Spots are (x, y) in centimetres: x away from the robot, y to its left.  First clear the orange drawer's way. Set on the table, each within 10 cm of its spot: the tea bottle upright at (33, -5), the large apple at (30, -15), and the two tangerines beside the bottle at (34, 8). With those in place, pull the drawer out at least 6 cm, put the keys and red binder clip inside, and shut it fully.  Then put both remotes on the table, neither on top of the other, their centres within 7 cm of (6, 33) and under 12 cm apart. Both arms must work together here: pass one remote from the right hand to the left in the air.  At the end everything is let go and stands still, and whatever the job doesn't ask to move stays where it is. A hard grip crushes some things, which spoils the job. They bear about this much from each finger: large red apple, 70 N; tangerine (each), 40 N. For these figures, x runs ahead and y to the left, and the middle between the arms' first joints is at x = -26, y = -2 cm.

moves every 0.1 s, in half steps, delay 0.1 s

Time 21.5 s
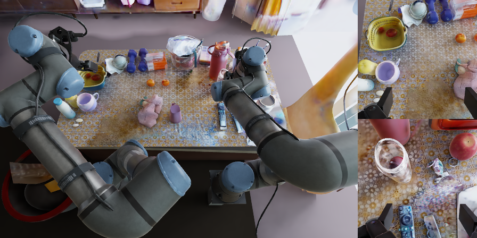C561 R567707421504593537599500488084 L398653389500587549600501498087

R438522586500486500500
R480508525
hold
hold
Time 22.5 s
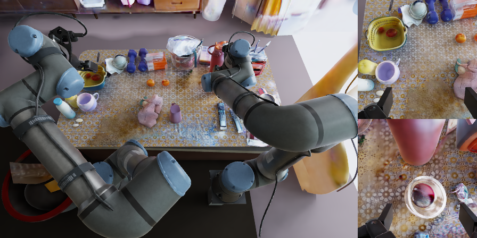C561 R557714436501593538600500496084 L398653389500587549600501498087

R501528510
R501528510
R503532511
R500532511
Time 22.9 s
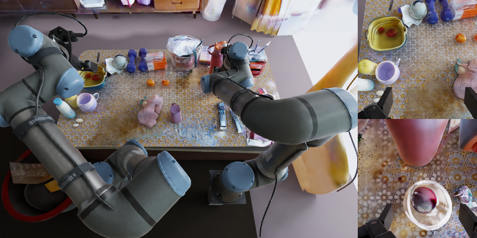C561 R557719438501593538600500496084 L398653389500587549600501498087

R500528508
R500520506
R501516504
R501512504
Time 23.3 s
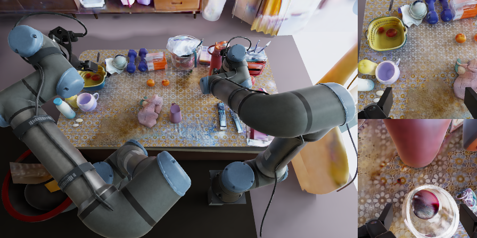C561 R556723440501593538600500496084 L398653389500587549600501498087

R501508501
R500504500500500500460
R501502499500500500460
R501502499500500500460
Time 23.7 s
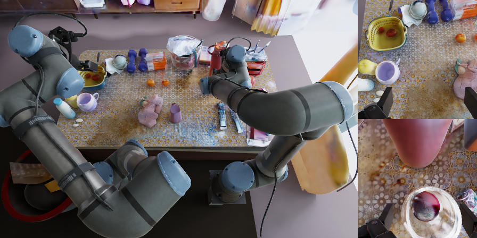C561 R556724440501593538600500496075 L398653389500587549600501498087

R501502499500500500460
R501502499500500500460
R501502499500500500460
R501502499500500500460
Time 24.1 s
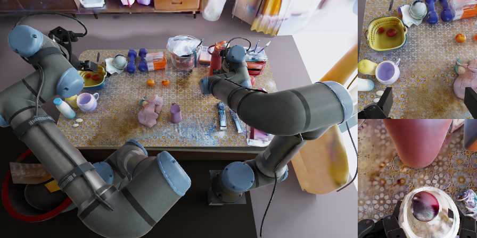C561 R556724440501593538600500496060 L398653389500587549600501498087

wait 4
R501484499
R501466499
R492440497500498500490
R480426494500496500490
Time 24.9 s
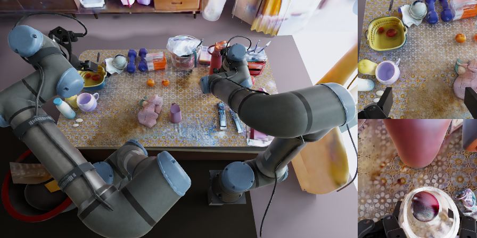C561 R557721440501593537600500496060 L398653389500587549600501498087

R470438490500494500490
R469456488500494500490
R482480493
R493488498
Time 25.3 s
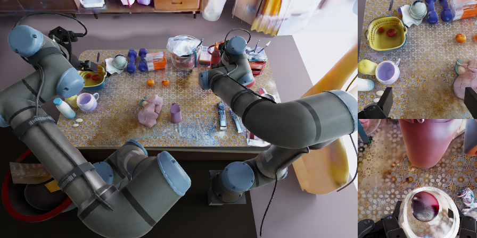C561 R552711438500593537600500500060 L398653389500587549600501498087

R500496503
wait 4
R465504509500492500490
R377514528500470500490
R265528542500446500490
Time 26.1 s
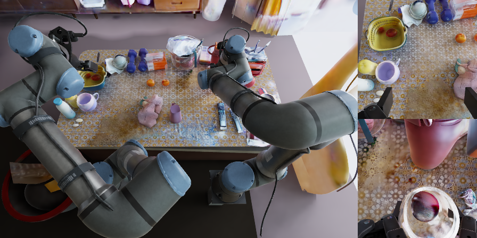C561 R548711439499593537600500503060 L398653389500587549600501498087

R191540533500430500490
R291530514500454500490
R318528493500460500490
R371522489500472500490
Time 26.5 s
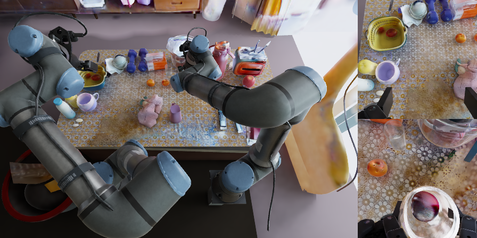C561 R504716444487593535593500536060 L398653389500587549600501498087

R388518489499476501490
R475506497
hold
hold
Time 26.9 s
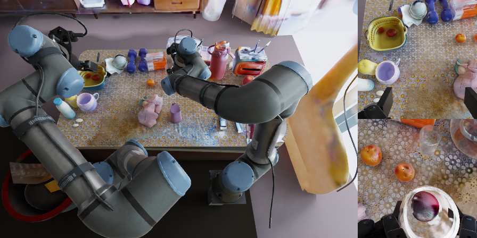C561 R489719443482593533588500547060 L398653389500587549600501498087

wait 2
R500514500
R500526500
R499532499
R500524497
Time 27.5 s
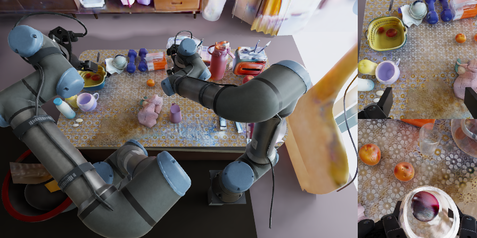C561 R489721443482593533588500547060 L398653389500587549600501498087

R500518497
R499512499
R499510499
R499504499501500499520
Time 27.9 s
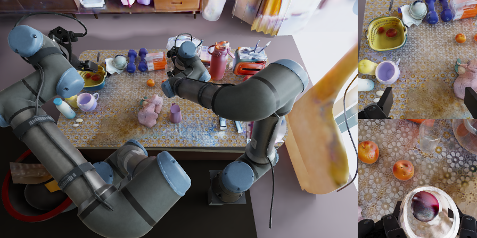C561 R489724443482593533588500547060 L398653389500587549600501498087

R500504497501500499520
R500504497500500500520
R501502499500500500515
hold
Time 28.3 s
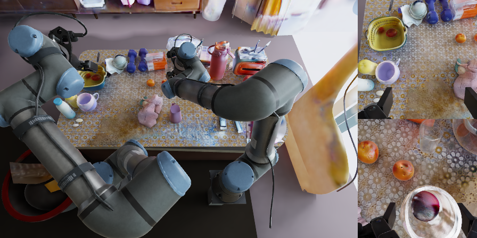C561 R489724443482593533588500547078 L398653389500587549600501498087

hold
R503478494
R504458490
R514422480500500500508
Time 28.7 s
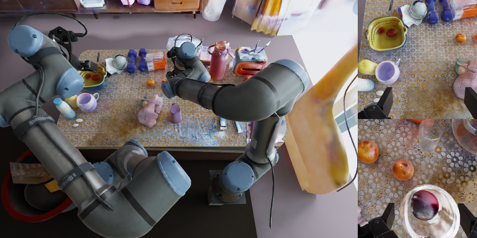C561 R490723442483593533588500547080 L398653389500587549600501498087

R522400476500500500508
R553398468500500500507
R580412467
R599424462
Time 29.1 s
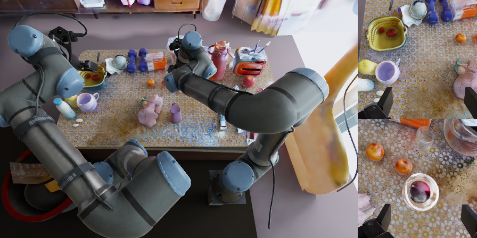C561 R496706437483593533588500547088 L398653389500587549600501498087

R599426462
R597430462
R594434464
R574450473
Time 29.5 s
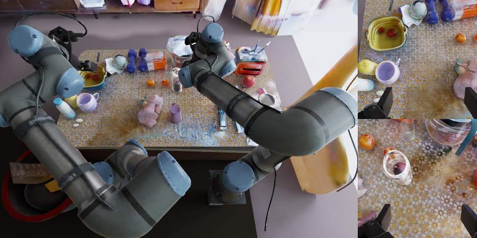C561 R514693430483593533588500547088 L398653389500587549600501498087

R554462481
R524482490
R510488496
hold
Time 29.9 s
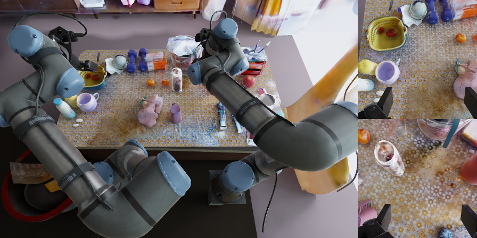C561 R522687427483593533588500547088 L398653389500587549600501498087

hold
R517510514501506501500
R566542547500522500500
R638590587500546500500
R711634607499566499500
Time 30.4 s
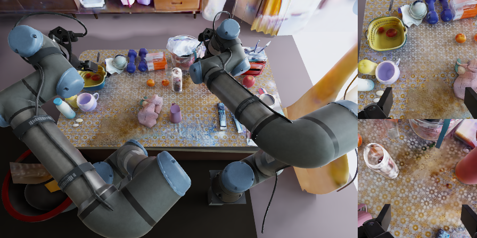C561 R529691432485593535592500539088 L398653389500587549600501498087

R760662598500578500500
R680610556499552501500
R688612529499552501500
R701618511500554500500
